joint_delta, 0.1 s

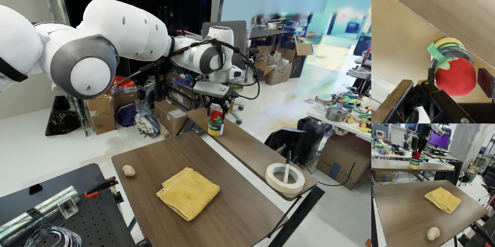R joints 7 63 8 -49 -5 118 -21, 801 168 213, 8 6 -99, -55 84 1, 61. Camera 286 -435 649, 44 73 -52, 85 -52 0

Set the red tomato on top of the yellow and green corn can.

R500496499489500514505515
